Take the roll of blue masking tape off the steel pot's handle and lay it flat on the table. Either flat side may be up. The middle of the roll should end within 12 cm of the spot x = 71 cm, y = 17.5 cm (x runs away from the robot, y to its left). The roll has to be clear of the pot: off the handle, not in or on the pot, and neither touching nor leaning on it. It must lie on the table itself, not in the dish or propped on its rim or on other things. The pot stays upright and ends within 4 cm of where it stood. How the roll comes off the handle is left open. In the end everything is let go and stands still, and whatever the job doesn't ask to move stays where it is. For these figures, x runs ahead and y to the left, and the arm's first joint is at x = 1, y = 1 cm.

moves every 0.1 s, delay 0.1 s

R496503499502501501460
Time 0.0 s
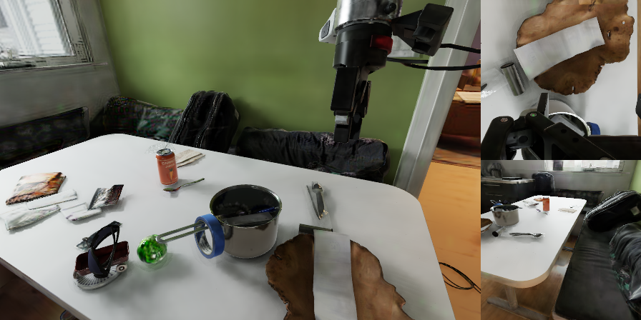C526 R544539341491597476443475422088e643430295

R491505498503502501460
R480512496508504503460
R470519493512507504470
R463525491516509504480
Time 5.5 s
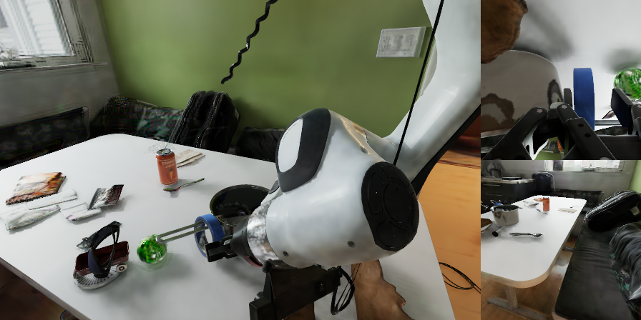C526 R490591338454570555415482451045e592458305

R491512509e494513515
R492511508e495511516
R494510507
R494509506
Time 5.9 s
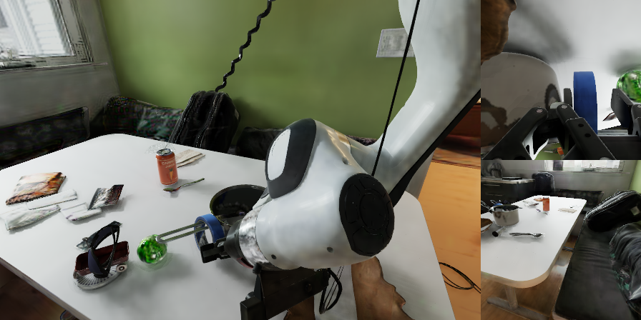C526 R487595341454569556415482451045e589462307

R494508505
R494508504
R495507502
R497505501
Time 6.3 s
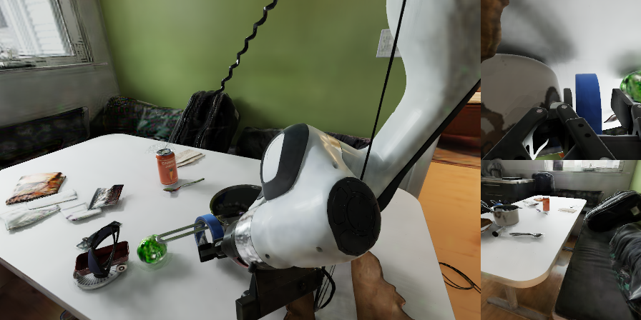C526 R486597343454569556414482451045e588464309

R498504500e501503512
R499502499e502502511
hold
hold
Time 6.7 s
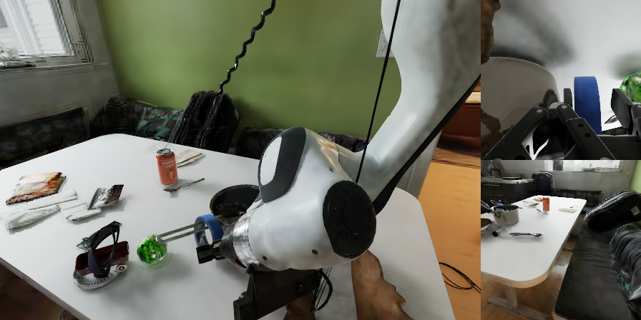C526 R485597343454569556414482452045e587465310

hold
R500500500500500499460
R500501500500500500460
R500501500500500500460
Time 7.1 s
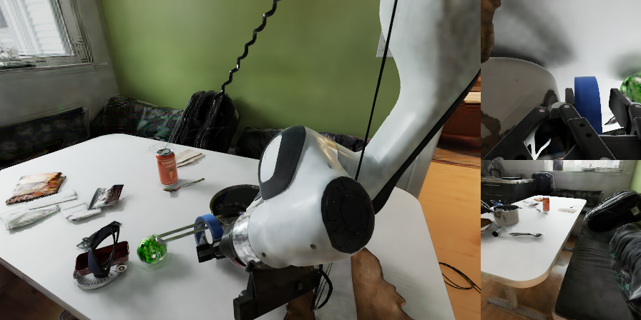C526 R485597343454570555414481452032e588465312

R501501499500500500468
R500500500500500500475
R500500500500500500475
R500500500500500500475
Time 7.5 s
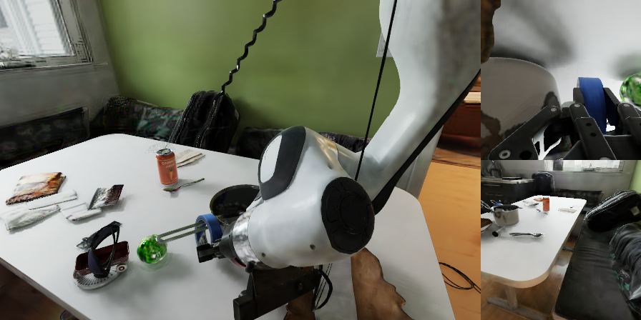C526 R485597343454570555415482452026e588465312

R500500500
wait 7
R498497498
R496493497
R488485490
R481477484499500499490
R473474478497501498490
R468473473496500497490
R472476476496500498490
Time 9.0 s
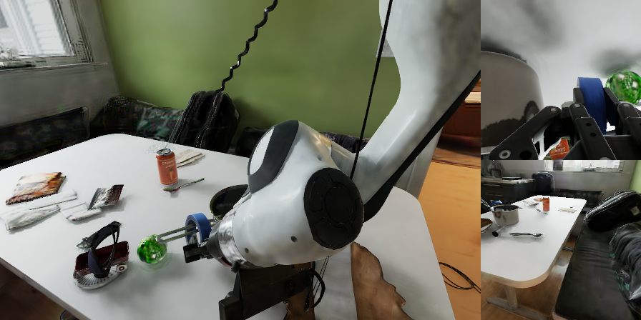C526 R478592338454571553415482451026e588465311

R471479476495500497490
R470481476495500497490
R472485478495500497490
R469485477495500497490
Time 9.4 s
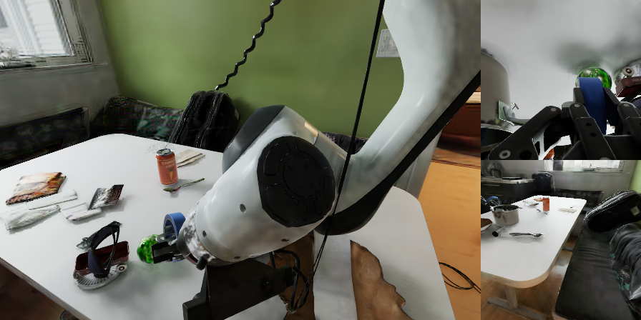C526 R469586331455575549415481451026e587466310

R467487476494500496490
R470489479495501496490
R470481486492499496490
R471474494488498495490
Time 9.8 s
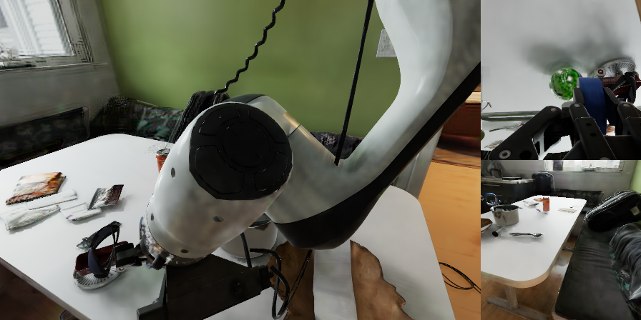C526 R460581323457578545415482451026e586468310

R476462511483496494490
R481452525480495493490
R491453538478495495490
R499458543477495496490
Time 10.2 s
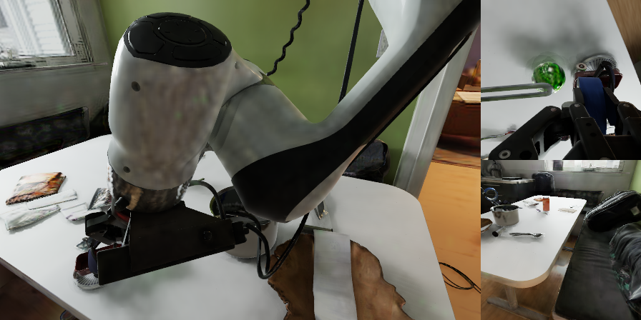C526 R455571327460586531416479450026e588468316

R509475542478496499490
R516489537479498501490
R520499533481499503490
R523504529481500504490
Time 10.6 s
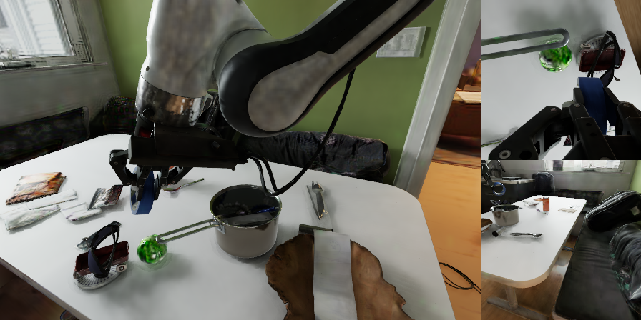C526 R458561345461591511417470454026e596468331

R524504528481500506490
R524502529481500506490e529502533
R517500518486500506490e522500522
R517499519487500506490
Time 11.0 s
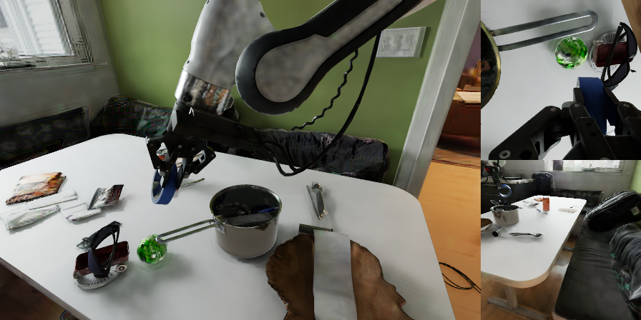C526 R465563357457590496418459460026e604470342

R517498519486501506490
R520498524484501506490
R516498520487501505490
R518500523487501505490
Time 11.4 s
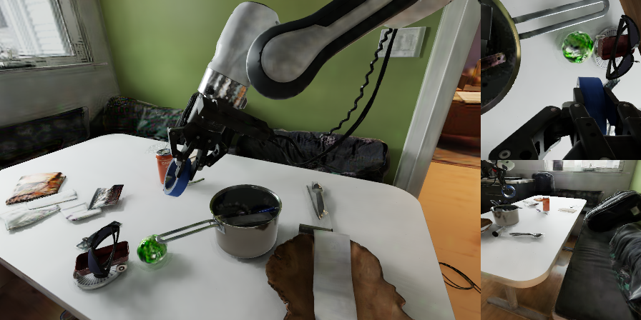C526 R470563365453587486420451465026e611473350

R520501523485501504490
R522500525483501504490
R517499519486500503490
R516499523486500504490
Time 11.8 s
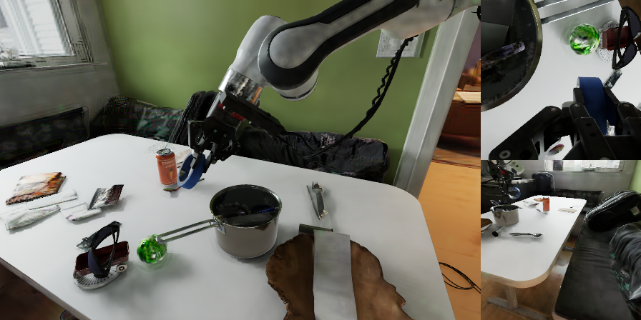C526 R477563375449583476422444472025e618477357

R515498524485500504490
R517498529483501505490e516522516
R512498522486501504490e511516511
R514500524486501505490
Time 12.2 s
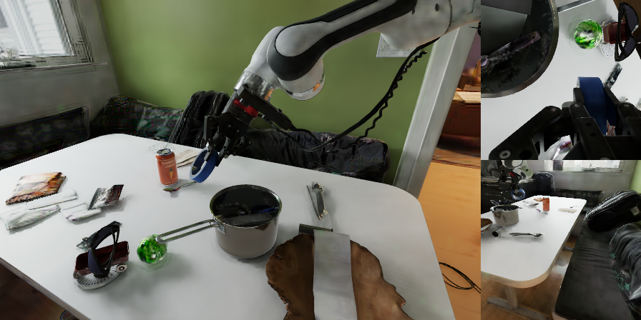C526 R482564383447578468423439479025e624482362

R516501523485501505490
R518502526483502506490
R523508527483504508490
R526514526483505510490
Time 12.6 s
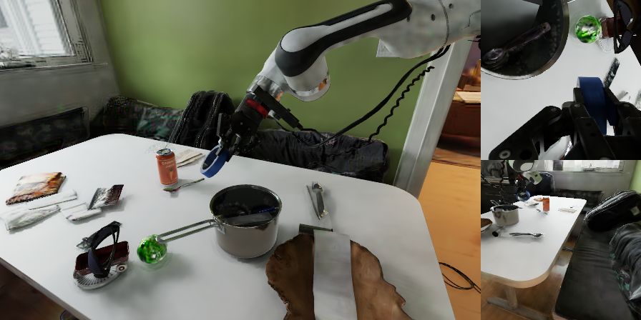C526 R489566393442571459426433489025e630489366

R528518522484506510490
R519513512487504508490
R517511508488504508490
R514509505489504507490
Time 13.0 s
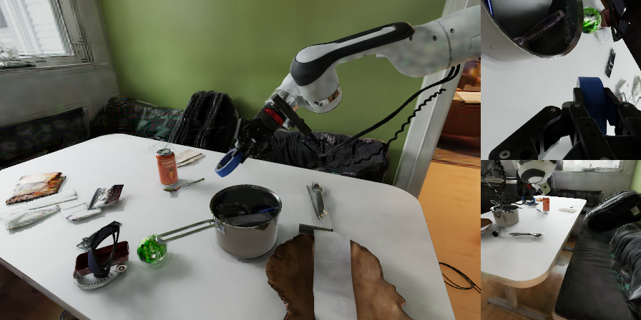C526 R498572401434560455432427501025e638498370

R514508504490504507490e516513504
R515507504490504506490
R513506503491503505490
R510504500493502504490
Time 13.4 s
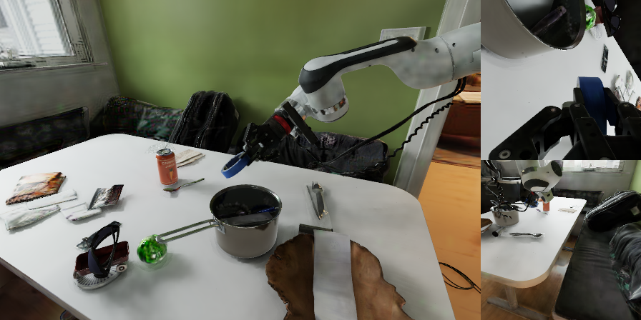C526 R502575405429554454436423509025e642502371

R508503498494501503490
R506501497495501503490
R505500497495501503490
R506500497494501503490
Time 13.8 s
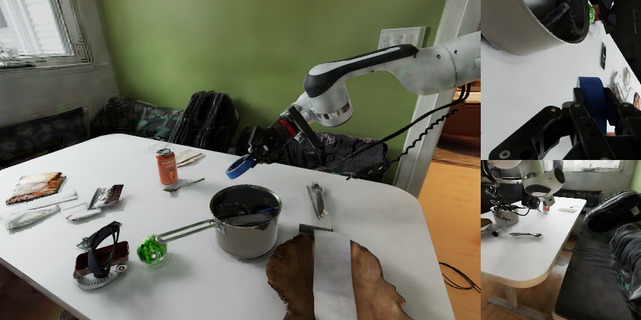C526 R505578407427550454439422513025e645505372

R506500497494501502490
R506501498494501502490
R504499497495501502490
R502497495496500502490
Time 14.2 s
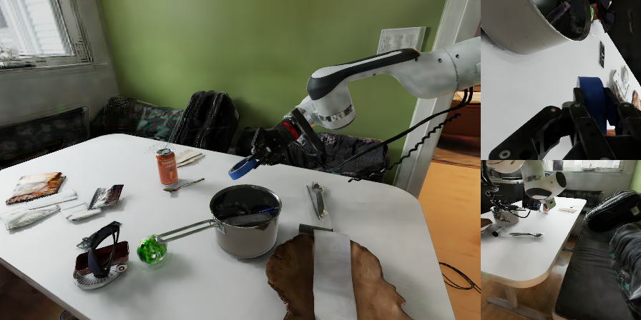C526 R507579408425548454440421515025e647507372

R500496494497500501490
R499495493497500501490
R499495493497500500490
R499496493497500500490
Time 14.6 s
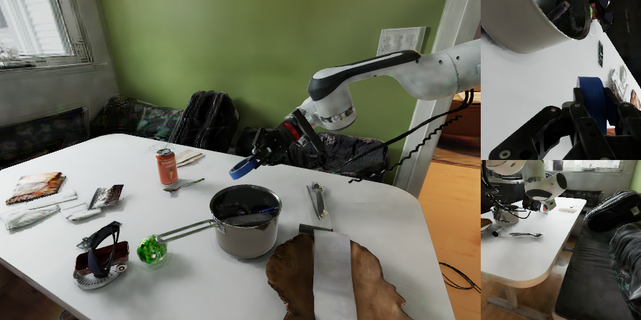C526 R507579408424546453441421517025e647508372

R500498494
R501499496
R502499498
R503500499
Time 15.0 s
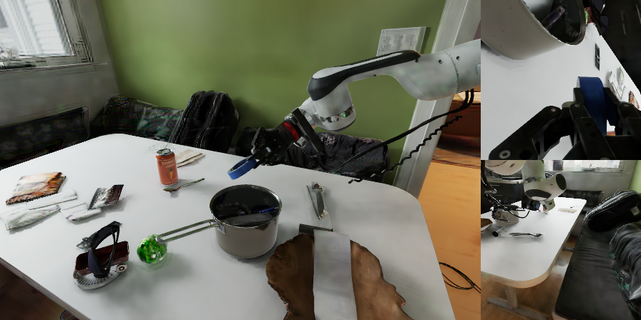C526 R506578406424544452442421519025e647508372

R503500500
R503500500
R503501500
R502501500
R502502500
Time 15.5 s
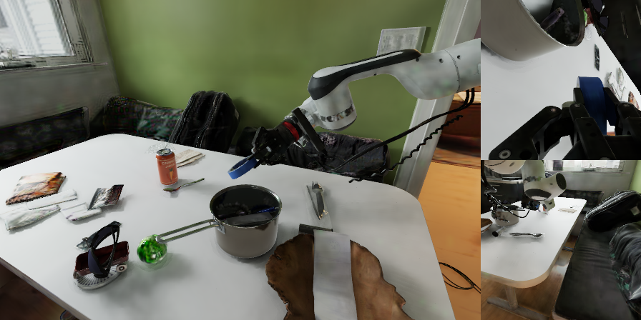C526 R507578406424544452442421519025e648507372

R501502500
hold
hold
hold
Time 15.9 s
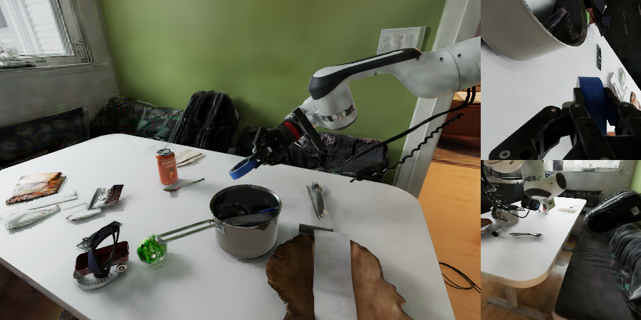C526 R507578406425545452441421518025e648507372

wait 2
R501506500
R504512500
R508523499
R510528499
R510529499
R505520499
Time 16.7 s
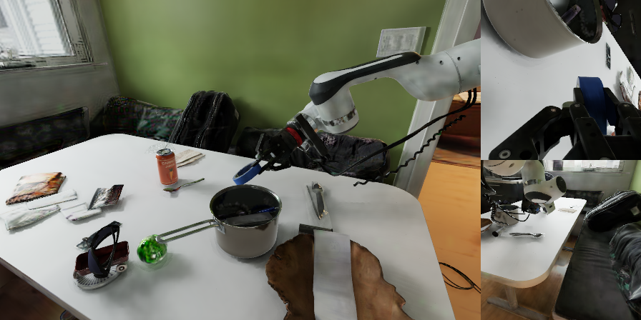C526 R511585406426548452439423517025e648507372

R502517500499501503490e499510500
R499515500499501504490e497509500
R498515500499501503490
R497515500
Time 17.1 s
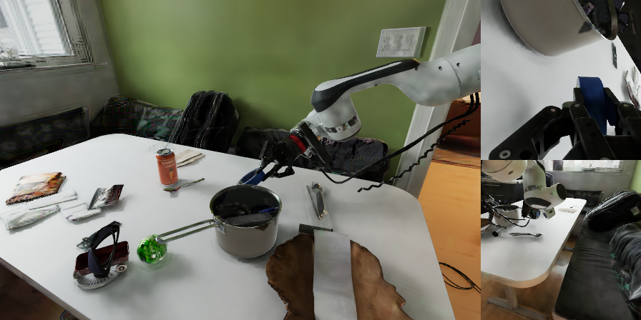C526 R513589406426546452440422518025e649509372

R495513500
R493510501
R492511502
R492512502
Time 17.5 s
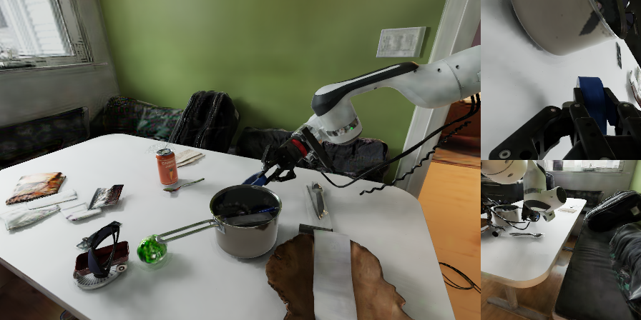C526 R514592405426546451440422518025e648509372

R491513503e488509499
R491511503e489508499
R491509503
R491506502
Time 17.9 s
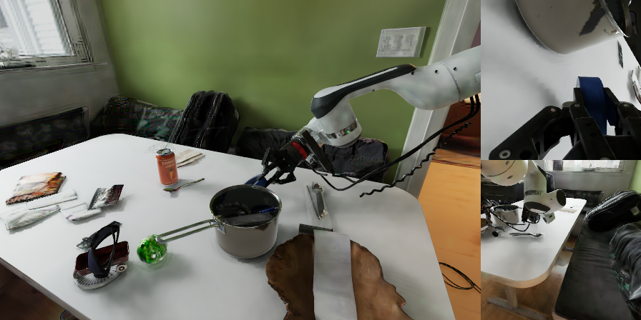C526 R514595405425546452440422519025e647510372

R492503502
R493503502
R494503501
R495504501
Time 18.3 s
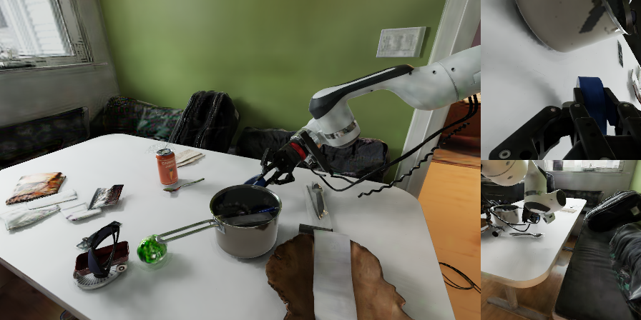C526 R513595406425546452440422518025e646510372

R496503501
R498503501
hold
hold
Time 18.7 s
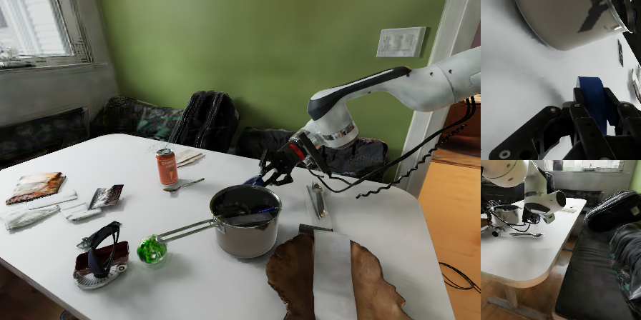C526 R512596406425545452441422518025e645511372

hold
R500498500
R500497500
R500497499
R500497499
R500498499
